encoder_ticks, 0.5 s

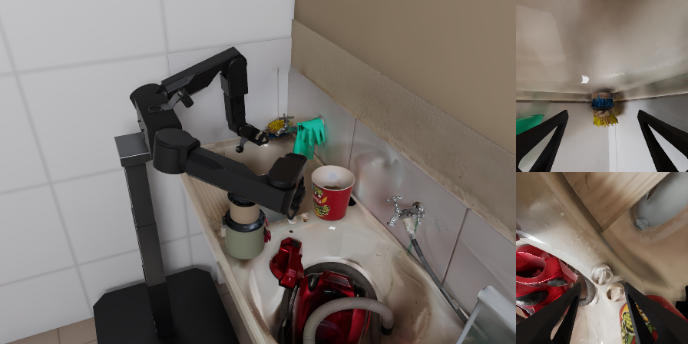R joints -78 46 92 -95 6 80 4, 409 -263 302, 1 0 -100, 65 76 1, 62. L joints -73 -177 -6 102 16 4 -46, 501 292 310, 74 27 -62, -34 94 -1, 99. Camera -212 -1445 1393, 31 76 -56, 93 -38 0
1160,2572,3094,963,2111,2958,2099,62,1215,37,1975,3205,2228,2092,1528,99

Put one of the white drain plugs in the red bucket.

1155,2562,3189,985,2114,2874,2090,60,1215,37,1975,3205,2228,2092,1528,99
